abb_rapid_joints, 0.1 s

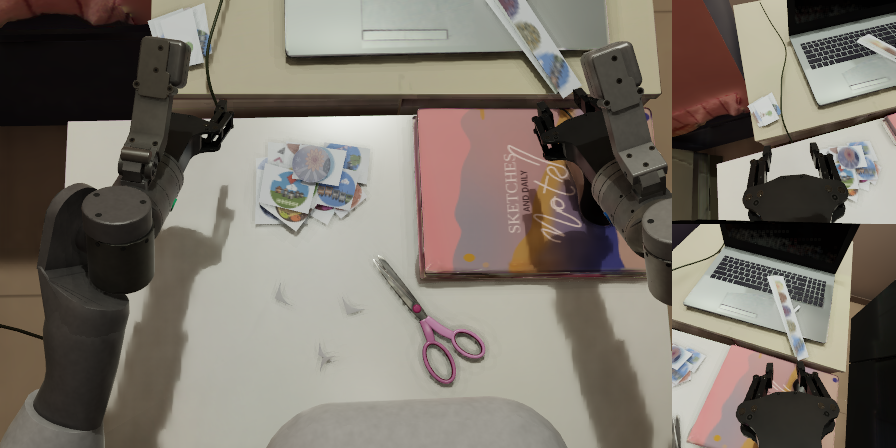R joints -7 28 -6 -127 29 65 -8, 445 -197 158, 74 18 -64, 31 -95 9, 34. L joints 0 23 8 -123 -47 68 26, 459 199 138, 72 -14 -68, -19 -98 1, 56. Camera 121 49 1098, 21 0 -98, -2 -100 0
T_ROB_R: MoveAbsJ [-6.8,27.8,-6.4,-127.4,29.4,64.8,-7.5], vmax, fine, tool0;
T_ROB_R: g_MoveTo 34.0;
T_ROB_L: MoveAbsJ [0.3,23.0,8.2,-123.1,-46.6,67.6,26.4], vmax, fine, tool0;
T_ROB_L: g_MoveTo 56.0;

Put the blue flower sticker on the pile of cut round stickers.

T_ROB_R: MoveAbsJ [-4.0,35.4,-12.5,-128.6,33.3,66.4,-7.6], vmax, fine, tool0;
T_ROB_R: g_MoveTo 33.8;
T_ROB_L: MoveAbsJ [-6.3,29.4,15.3,-121.0,-65.5,68.2,42.3], vmax, fine, tool0;
